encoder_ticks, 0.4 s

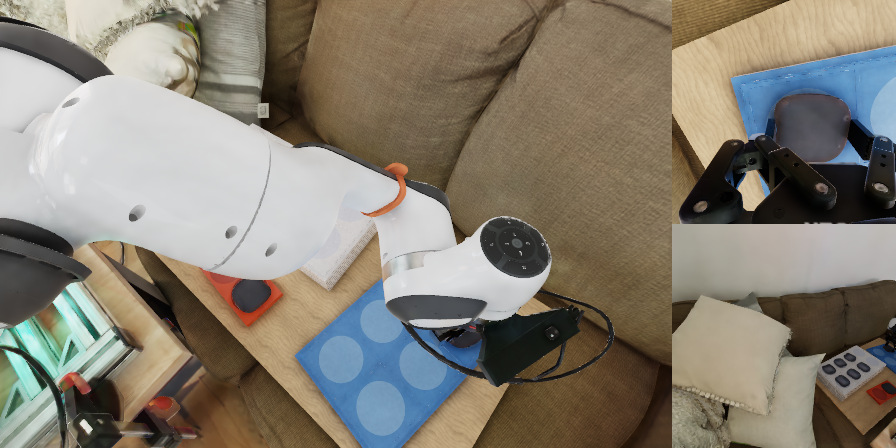R joints -49 89 4 -51 -6 143 -118, 504 -526 213, 4 -4 -100, -96 29 -5, 74. Camera 278 -518 880, 30 42 -86, 70 -71 -11
1494,3058,2097,1468,1981,3676,710,74

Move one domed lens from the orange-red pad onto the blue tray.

1497,3061,2097,1473,1982,3672,717,34
